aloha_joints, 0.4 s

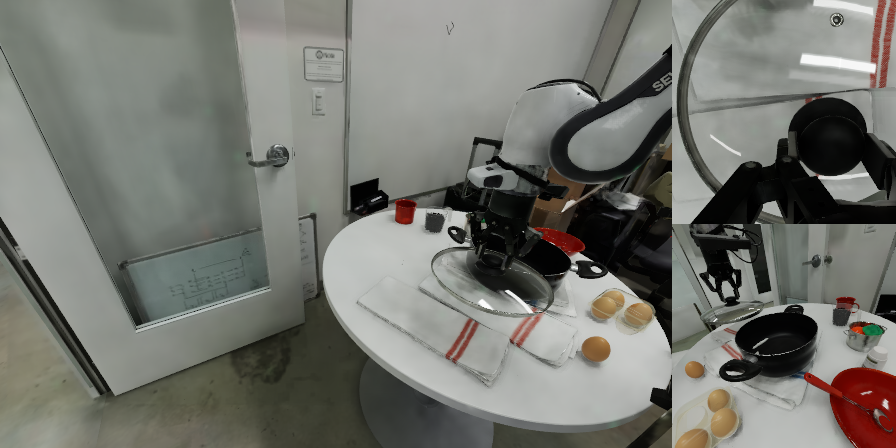R joints 10 26 4 -126 2 151 -79, 530 147 177, -2 3 -100, -100 -1 2, 46. Camera 338 711 516, 72 -52 -46, -58 -81 1
[0.181, 0.447, 0.076, -2.200, 0.030, 2.641, -1.376, 0.54]

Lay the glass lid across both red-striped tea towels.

[0.289, 0.539, 0.049, -2.167, -0.024, 2.711, -1.228, 0.07]
